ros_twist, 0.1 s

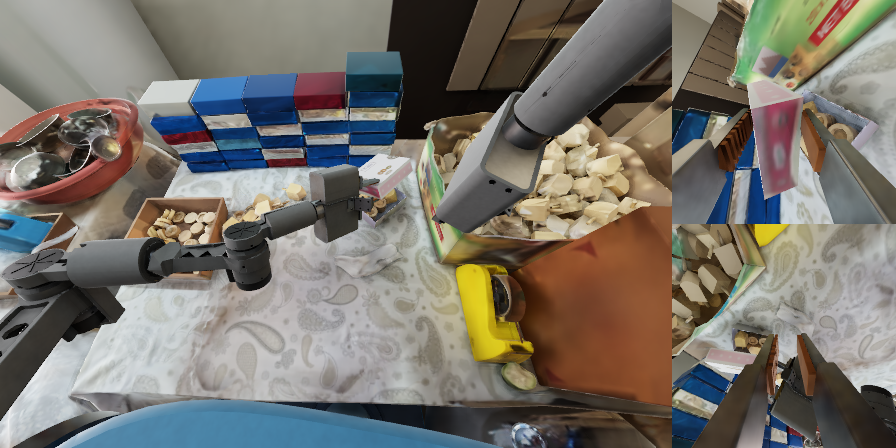R 435 -113 238, 5 14 -99, -90 43 1, 14. L 552 -10 130, 64 -68 -36, -54 -6 -84, 36. Base. Head 7 60. Camera 227 9 541, 49 11 -87, 13 -99 -5

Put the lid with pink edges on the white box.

right_twist: {linear: {x: 0.000, y: 0.000, z: 0.000}, angular: {x: 0.00, y: 0.00, z: 0.00}}
right_gripper: {position: 0.014}
left_twist: {linear: {x: -0.032, y: -0.037, z: -0.081}, angular: {x: 0.60, y: -0.22, z: -0.24}}
left_gripper: {position: 0.033}
cmd_vel: {linear: {x: 0.000, y: 0.000}, angular: {z: 0.00}}
head: {pan: 0.00, tilt: 0.00}
